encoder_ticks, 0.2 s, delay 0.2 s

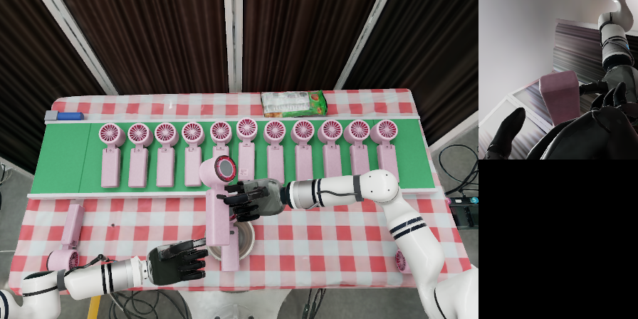R joints 49 -103 78 -54 118 66 -122, 367 36 259, 1 80 60, 31 57 -76, 31, tips -28 98 111, -47 123 133, -42 84 79, -49 82 58, -69 84 49. L joints -29 -78 -12 -88 -34 -45 0, 282 70 234, 51 -57 64, 24 -63 -74, 68, tips 19 86 127, 36 141 141, 40 86 94, 46 86 65, 62 90 52. Camera 209 -6 889, 37 1 -93, 3 -100 0
2604,880,2931,1430,3390,2800,655,31,-28,98,111,-47,123,133,-42,84,79,-49,82,58,-69,84,49,1721,1166,1909,1043,1662,1536,2052,68,19,86,127,36,141,141,40,86,94,46,86,65,62,90,52

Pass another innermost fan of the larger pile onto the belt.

2602,851,2970,1447,3382,2805,637,8,-28,98,112,-47,123,133,-42,84,79,-49,82,58,-69,84,49,1717,1166,1910,1045,1664,1533,2049,73,19,87,126,36,140,141,40,86,94,46,86,65,62,90,52
